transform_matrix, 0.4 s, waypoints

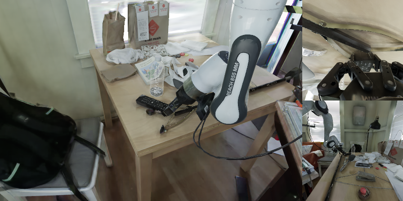R 545 -133 18, 50 -17 -85, 32 95 0, 55. Camera 476 466 557, 18 -75 -63, -97 -25 2
matrix: -0.807 0.322 0.495 0.545 0.275 0.947 -0.167 -0.133 -0.523 0.001 -0.852 0.018; gripper: 0.055

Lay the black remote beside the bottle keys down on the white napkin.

matrix: -0.799 0.326 0.505 0.557 0.276 0.946 -0.172 -0.140 -0.534 0.002 -0.845 0.018; gripper: 0.068
